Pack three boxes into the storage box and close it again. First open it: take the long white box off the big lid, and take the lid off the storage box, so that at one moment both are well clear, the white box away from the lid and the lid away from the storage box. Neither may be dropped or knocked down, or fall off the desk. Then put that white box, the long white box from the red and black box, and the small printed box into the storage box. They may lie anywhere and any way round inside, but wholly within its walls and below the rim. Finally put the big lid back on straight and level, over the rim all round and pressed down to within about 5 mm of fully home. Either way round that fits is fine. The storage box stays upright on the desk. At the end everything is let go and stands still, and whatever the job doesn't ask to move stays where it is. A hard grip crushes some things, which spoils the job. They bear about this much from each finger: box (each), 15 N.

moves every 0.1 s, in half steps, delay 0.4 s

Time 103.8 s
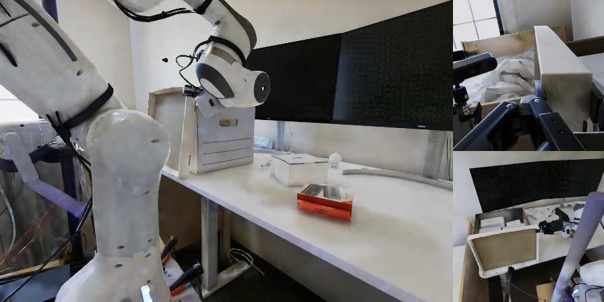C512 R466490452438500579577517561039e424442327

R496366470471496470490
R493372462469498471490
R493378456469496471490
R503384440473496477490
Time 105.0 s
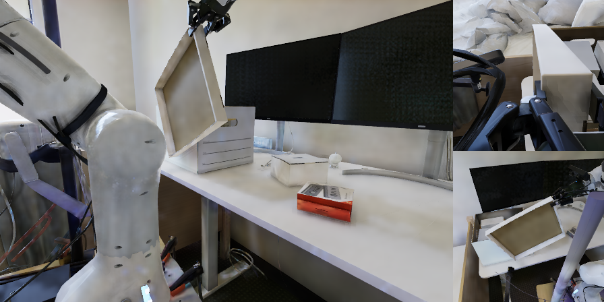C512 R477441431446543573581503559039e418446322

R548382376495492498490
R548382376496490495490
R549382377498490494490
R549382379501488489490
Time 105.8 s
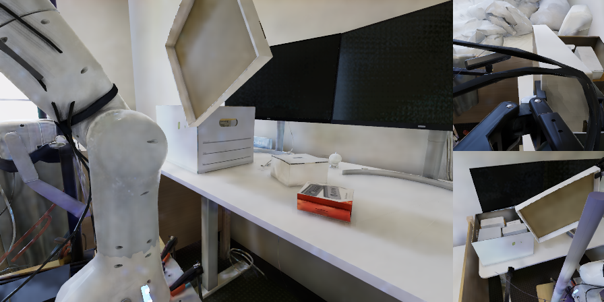C512 R496408394450542576582494557039e435440323

R503486509529478456490
R471532558533474455490
R455558583540474457490
R431586602546474461490
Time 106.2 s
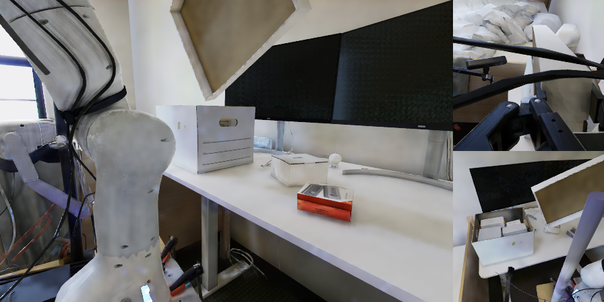C512 R507390375452537580578476558039e450438325

R412606613549472464490
R397622620548472469490
R390632624547474471490
R389638627543476472490
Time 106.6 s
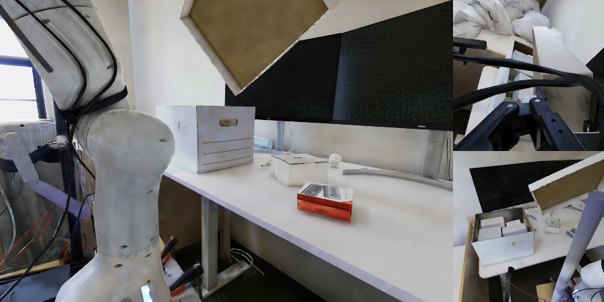C512 R508393384454537581565452559039e449438325

R391640626541478473490
R395636625542480475490
R398630622542482475490
R402626620543484477490
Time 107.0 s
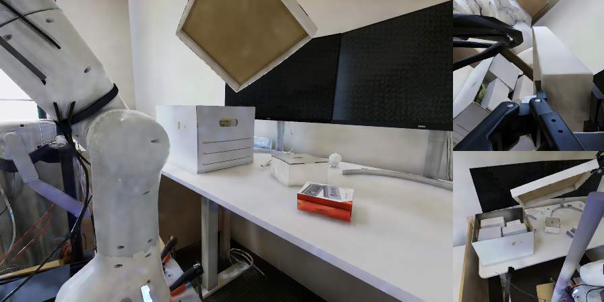C512 R501407403451529582547429553039e434441321

R404622620542484475490
R403620618540484476490
R402620616540484474490
R403620612540484474490
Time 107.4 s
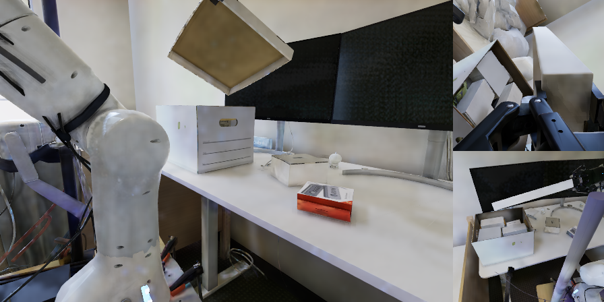C512 R490427424447523582530415543039e424445318

R406620608539484472490
R408626589537488466490
R410632571536492462490
R422618544526498472490
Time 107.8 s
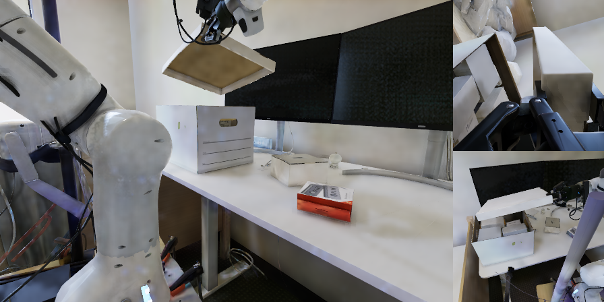C512 R478448446444516581511404527039e422446318

R431600522517500482490
R453558504512500492490
R466524495509500497490
R475500489509500501490
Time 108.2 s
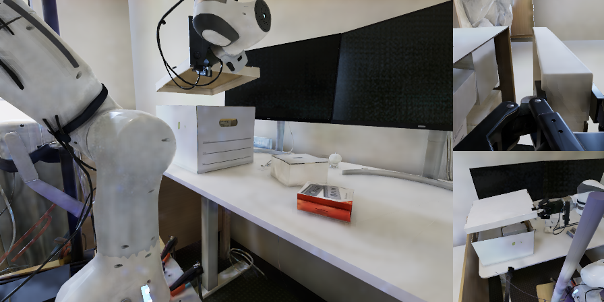C512 R467468460443515581492401512039e423445319

R477490489507500502490
R475490489507500502490
R475490489507500502490
R478494491
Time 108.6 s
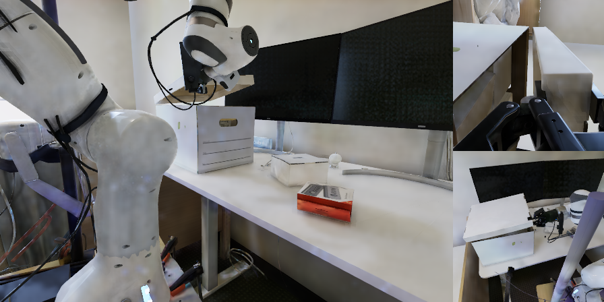C512 R464477462444516581487401510039e423445319

R482498491
R490498495
R497500499
R501500502
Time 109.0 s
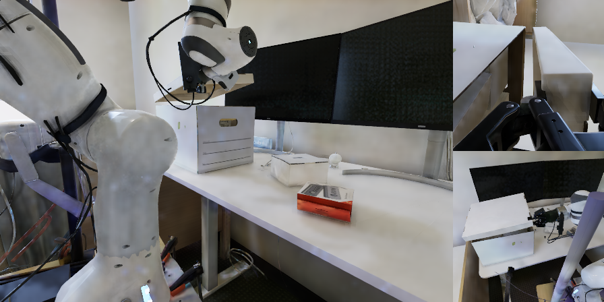C512 R463476461444514582488401508039e422446318

R501500504
R503500503
R503500503
R493510504
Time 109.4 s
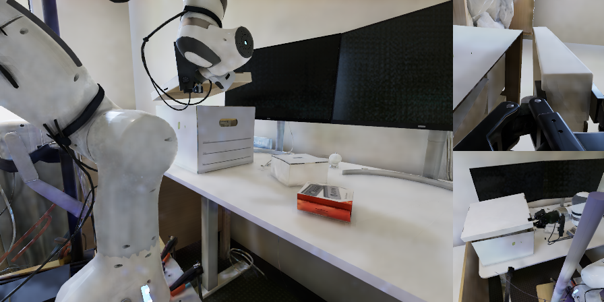C512 R461476460444513582488401507039e420447316

R483518506499498503490
R476528504
R472536505497500503490
R482538502
R488538502
R501534502
R508530506
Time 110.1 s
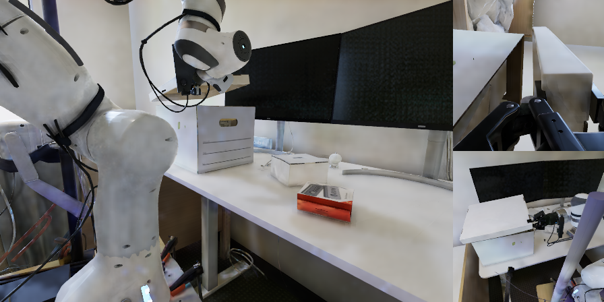C512 R458479461443512581489401508039e420447316

R518522515
R527514524
R534508531
R540502537
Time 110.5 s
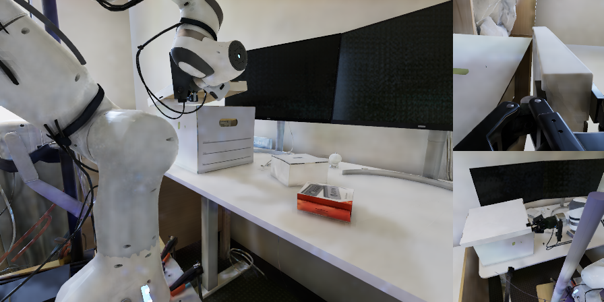C512 R457484461444513582490401509039e421447317

R545498538
R548500536
R546506531
R545514525
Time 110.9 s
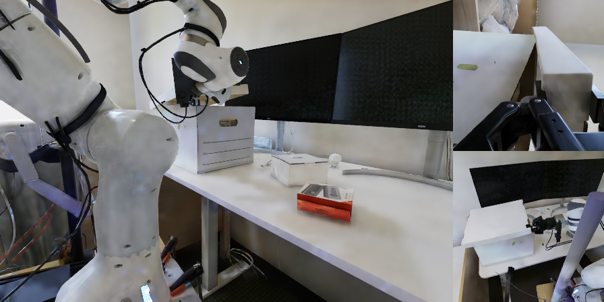C512 R459487462444513582490401509039e423445319

R542512511
R542508498499498503490
R540506488497498503490
R537506479495496504490
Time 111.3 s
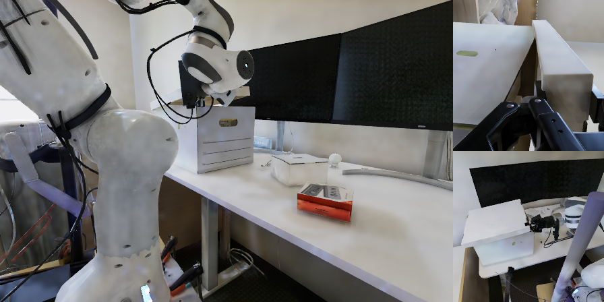C512 R463488466444513582490401509039e427442324

R535506473495496504490
R532502470493496504490
R528500471493494504490
R524500471494494506490
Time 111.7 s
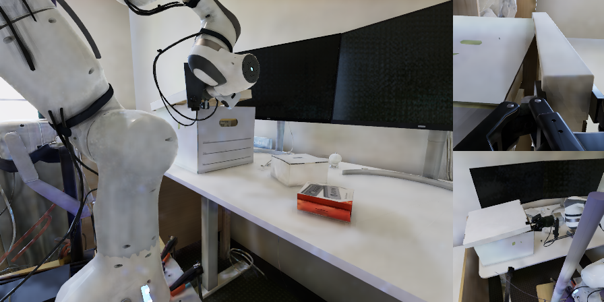C512 R468489466445512583491401509039e430441326

R517498477494496506490
R511498483494496506490
R506500487493496504490
R504500488495496504490
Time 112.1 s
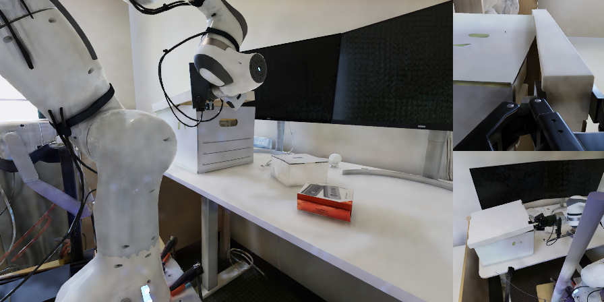C512 R471490463445513582492401510039e430440326

R504500488495496504490
R504500488495496504490
R505498490497496503490
R502496495
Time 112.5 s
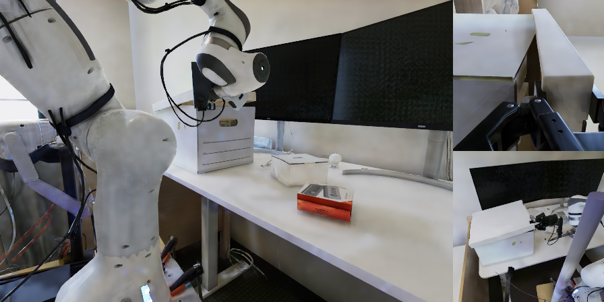C512 R472490462445513582493401510039e430440326

hold
hold
hold
hold
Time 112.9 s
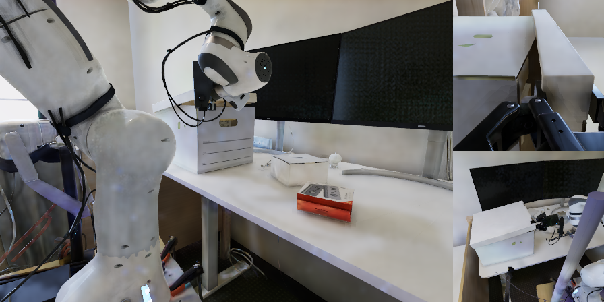C512 R473490460444513582494401512039e430440327

hold
hold
hold
hold
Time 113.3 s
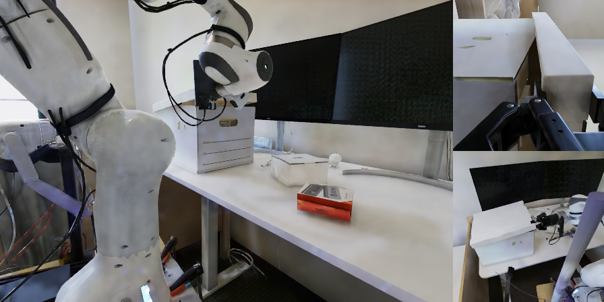C512 R473489460443513581494401512039e430440327

hold
hold
R502502499500500500514
R502500499500500500510
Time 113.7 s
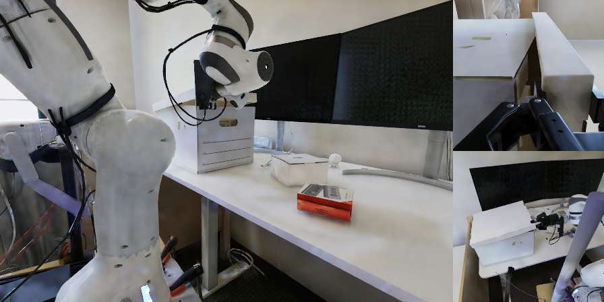C512 R473489460443513581494401512039e431440327

R506500494500500500510
R509500489
R510500486
R510504486
R510510486
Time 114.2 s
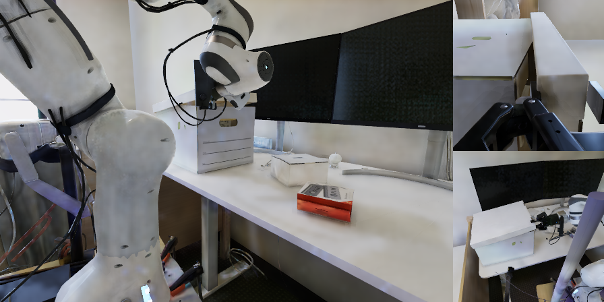C512 R473489460443513581494401512048e431440327

R507510489
R504514492
R500520494
R498520494
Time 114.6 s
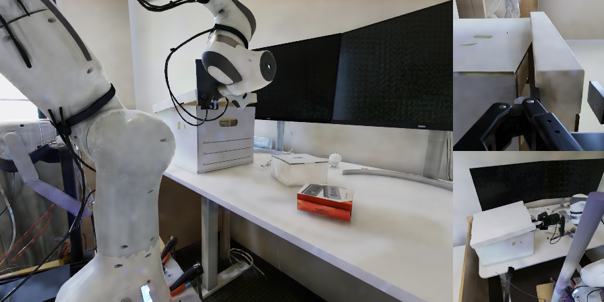C512 R474489459443513581495401512048e431440327

R498524494
R498526494
R497526492
R496528493
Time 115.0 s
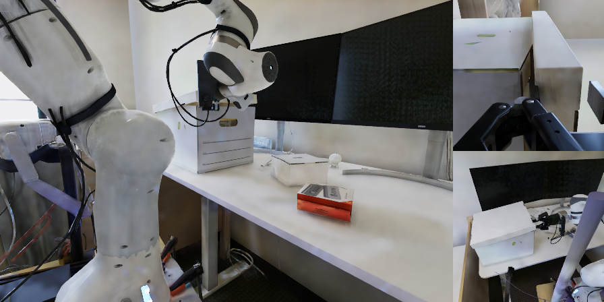C512 R475491459443513581495401513048e432440328

R496528493
R496526493
R496526493
R496526493
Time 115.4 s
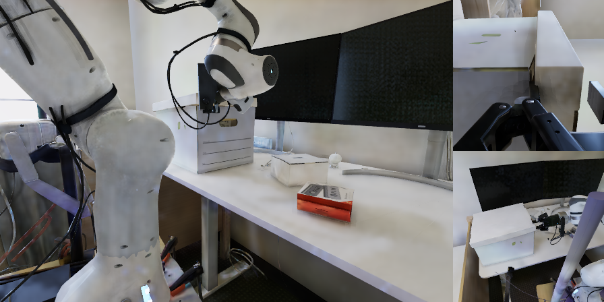C512 R476493459442514581495401514048e433439329

R496524493
R496526493
R497526492
R498524494
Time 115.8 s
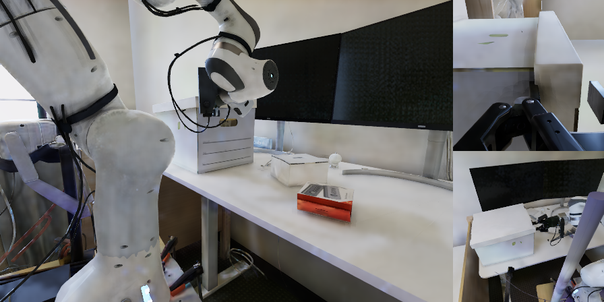C512 R475496459442514580495401514048e434439330

R498524494
R496524495
R496522495
R496524495
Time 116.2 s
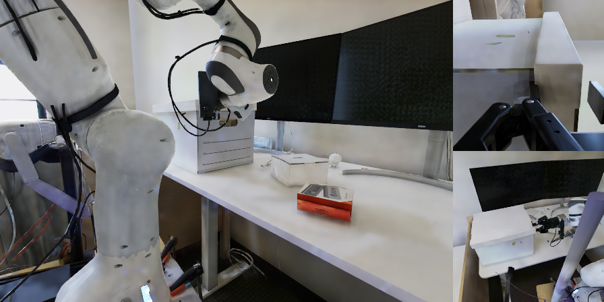C512 R475499458442514580495401514048e435438331

R496524495
R496522495
R497522497
R497522497504504501500
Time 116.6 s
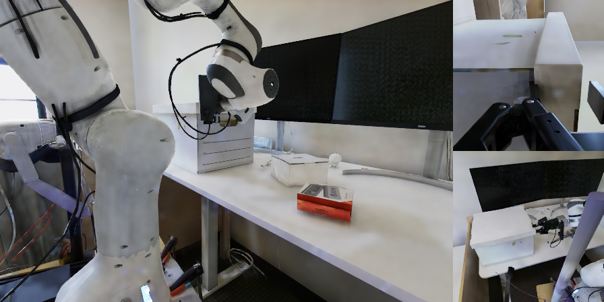C512 R475501458442515580495401514048e436438332

R497520497504504501500
R497516497506504500500
R497510497506504500500
R497508497506504500500
